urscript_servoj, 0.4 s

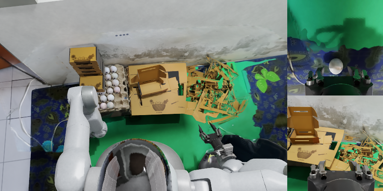R joints -81 -31 -27 137 72 43 25, 296 -329 382, 77 23 -60, 29 -96 0, 60. L joints -13 -78 146 -86 -100 36 -16, 208 426 45, -13 57 -81, -98 -21 0, 61. Camera 72 -9 1478, 32 2 -95, 8 -100 1
servoj([-1.4204, -0.5481, -0.4727, 2.3864, 1.2500, 0.7492, 0.4391]) # right
rq_move(97) # right
servoj([-0.2321, -1.3542, 2.5431, -1.5000, -1.7499, 0.6283, -0.2721]) # left
rq_move(95) # left

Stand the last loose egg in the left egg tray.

rq_move(94) # right
servoj([-0.1628, -1.3476, 2.5639, -1.4116, -1.7226, 0.5995, -0.2411]) # left
rq_move(94) # left
